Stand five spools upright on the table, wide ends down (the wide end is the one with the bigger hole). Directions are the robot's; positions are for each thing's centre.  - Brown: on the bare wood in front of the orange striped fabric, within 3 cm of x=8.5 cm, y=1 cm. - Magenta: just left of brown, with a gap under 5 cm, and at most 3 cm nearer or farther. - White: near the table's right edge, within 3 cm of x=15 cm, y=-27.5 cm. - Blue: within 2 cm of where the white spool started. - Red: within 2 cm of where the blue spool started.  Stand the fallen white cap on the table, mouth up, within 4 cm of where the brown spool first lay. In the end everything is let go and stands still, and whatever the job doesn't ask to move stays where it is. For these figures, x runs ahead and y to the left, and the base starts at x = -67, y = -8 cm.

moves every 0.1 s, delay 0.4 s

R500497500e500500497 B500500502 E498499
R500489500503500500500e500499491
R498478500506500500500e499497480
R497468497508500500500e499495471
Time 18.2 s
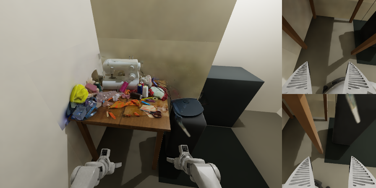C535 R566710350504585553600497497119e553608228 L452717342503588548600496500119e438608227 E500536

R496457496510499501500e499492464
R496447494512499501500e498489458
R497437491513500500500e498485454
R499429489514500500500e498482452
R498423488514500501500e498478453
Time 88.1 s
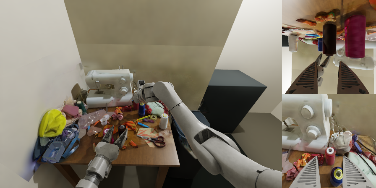C534 R499629422481566572597499526075e553588294 L477629355522511597403501522069e392570262 E500536

L500497499
R499500499 L500497499
R499501499 L500498499
Le498500494
Le499500494
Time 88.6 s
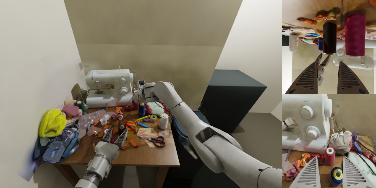C534 R499629422481566573597499526075e555588294 L477628355523512597403501523069e391570262 E500536

L502504495
hold
L501497501
L500498501
hold
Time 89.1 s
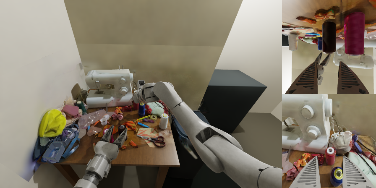C534 R498630422481566573597499526075e555588295 L477628354522512597403501523069e391570261 E500536

hold
hold
hold
R499504504
R498508508
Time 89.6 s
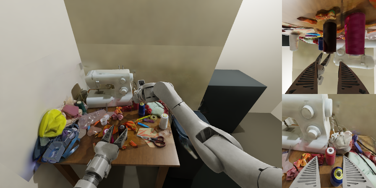C534 R498630422481566572597499526075e555588295 L477627354523512597403501523069e391570260 E500536

R498508510
R498507511
R497508511
R496508511
R496507511
R496507511
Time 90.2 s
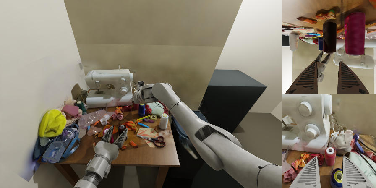C534 R498633425481567572597499526075e555587296 L477627354523511597403501523069e391570260 E500536

R497506511
R498503507
R497502506
R496504507
R497505508
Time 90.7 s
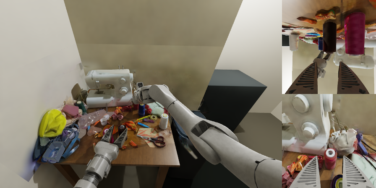C534 R496638430481567572597499526075e553584298 L477627354523511597403501523069e391570260 E500536

R497504507
R497503505
R497502505
R497502505
R497501505
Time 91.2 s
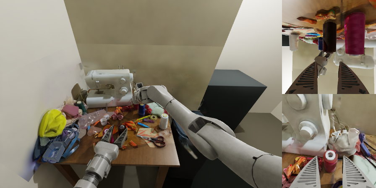C534 R496641433482567572597499526075e551581300 L477627354523511597403501523069e391570260 E500536

R498500503500499500495
R499499501500499500495
R499499500500499500494
R499500500500499500494
R499500500500499500494
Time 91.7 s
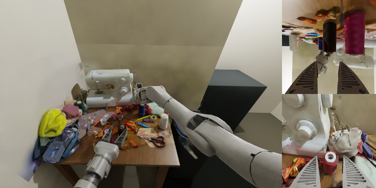C534 R495643435481567572597499526074e549579301 L477627354523511597403501523069e391570260 E500536

R500500500500500500494
R501500500500500500494
R500500500500500500494
R500500500500500500494
R500500499500500500494
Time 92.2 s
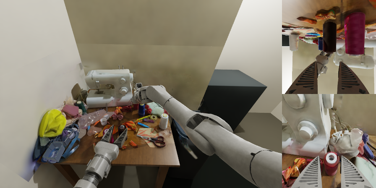C534 R494642435480567572596500527062e549579301 L477627354523511597403501523069e391570260 E500536

R500500499500500500494
R500501499500500500494
R501502499500500500494
R501502499500500500495
R501501500500500500495
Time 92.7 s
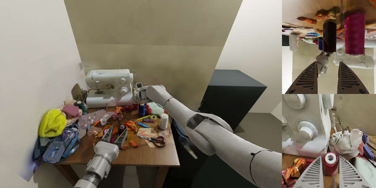C534 R494642435480566572596499527049e549579301 L477627354523511597403501523069e391570260 E500536

R501496500500500500507
R501491500
R500487500
R498486500
R498490500
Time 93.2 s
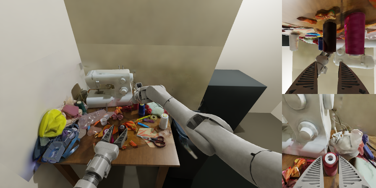C534 R494642435480566572596499527048e550579301 L477627354523511597403501523069e391570260 E500536

R498494501
R498495501
R499496501
R498496501
R498496501
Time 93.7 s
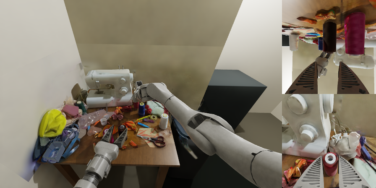C534 R495639435480566572596499527048e550579302 L477627354523511597403501523069e391570260 E500536

R499496501
R500497501
hold
hold
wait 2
R498500496500492500500 L498498502499499497500
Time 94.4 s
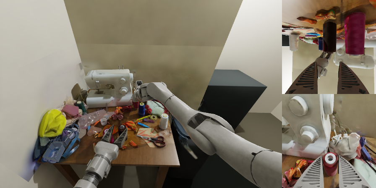C534 R495638435480566572596499527048e552579302 L477627354523511597403501523069e391570260 E500536

R496500491500484500500 L497497503499497493500
R499500489500481499500 L494494506498493488500
R502500491500481499500 L491494508496491485500
R503499492501481499500 L492492508496491484500
R503497494501482499500 L492491508497491484500
R502497494501482499500 L492493508496491484500
R501497494502481499500 L491495508496491483500e506511494
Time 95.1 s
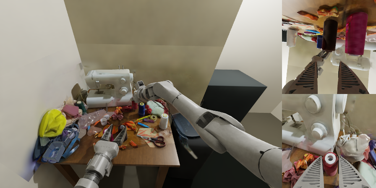C534 R491638430462567564586501551048e561579304 L474625357517511598402514515069e392572260 E500536

R501498494502482500500 L491495509497491483500e506512493
R500498494501483500500 L493501505495491484500
R500503496501490500500 L492499507496491484500
R499506498501497500500 L491498509496491483500
R498510496 L490500510496491483496
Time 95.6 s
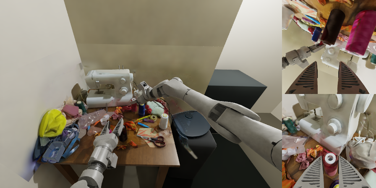C534 R490638424443567548564500577048e571574308 L469622362505513599409541499069e394576260 E500536

R499513496 L491499510497491484500e508512496
R499511497 L491500510497491484500e509513494
R498509496 L493507506495491483500
R499507496500499499522 L493506507496491483500
R499506496500499499522 L492505508497491484500
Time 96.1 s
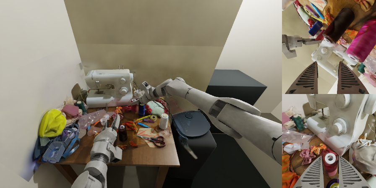C534 R490639423439566543558500582048e571572309 L464621366495519598423562484066e397580260 E500536

R499506496500499499513 L491504509497491484500
R500506496 L491505510496491484500
R502501494 L493503508497492486500e508510493
R504493494 L496501507498494489500e508511489
R509490495 L500510501496496490500
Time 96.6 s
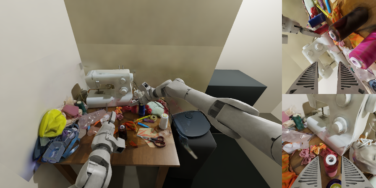C534 R490640423439566543558500582067e571572309 L459623370486528595447579469065e401585259 E500536

R508491497 L500507501497497492500
R508492497 L498503503498496492500
R507490496 L496503504498495491500e508509493
R508489496 L496502505498495490500e509510490
R508492497 L501508500497497492500
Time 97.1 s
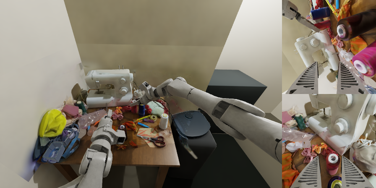C534 R491637421439567543556499583067e575572309 L455625374481536591469586460065e405589258 E500536

R509492497 L501506502498497493500
R509490497 L498505504498496491500
R510489497 L496503505498495490500e509509495
R508491498 L497501505498495492500e510510492
R509491499 L502507501497497492500
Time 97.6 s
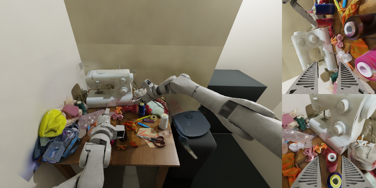C534 R494632420439567543556499583067e580572308 L453627376480541589484588456065e408592256 E500536

R510489499 L500508502497496491500
R511487499 L497505504498495491500
R508488500 L498504504498496492500e510508495
R509488500 L498503504498496492500e512509493
R510487500 L501508502497496491500
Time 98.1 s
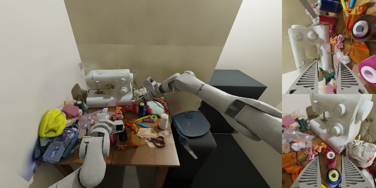C534 R499628418439567543557499582067e584571308 L450628378479546586500588453065e411595255 E500536

R511486500 L500508503497496490500
R509489500 L499506503498496492500
R509489501 L498504504499496492500e512507497
R510488501 L498505504498495491500e513508496
R511486501 L501508503497496490500
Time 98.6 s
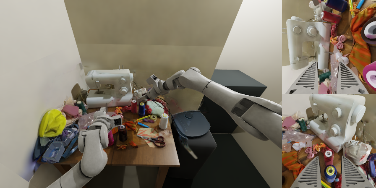C534 R503624418439567543557499582067e588569307 L448629380479551583515586451065e415597254 E500536

R509488500 L502507503497497492500
R510489500 L499504504498496492500
R510488500e504499499 L498505504498495491500e513507499
R511487501e503498499 L499505504498495491500e514507498
R509494499 L503507502498497492500
